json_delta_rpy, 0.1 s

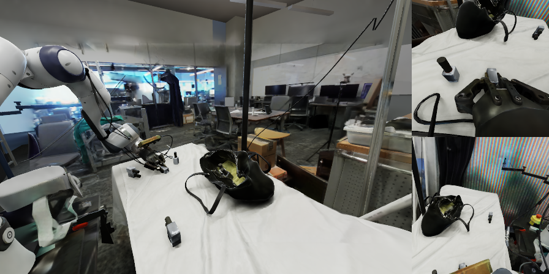R 501 276 20, 43 -70 -57, -85 -53 0, 27. Camera 319 -472 435, 51 81 -30, 84 -54 -4

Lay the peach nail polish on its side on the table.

{"arm": {"grip": 0.76}}
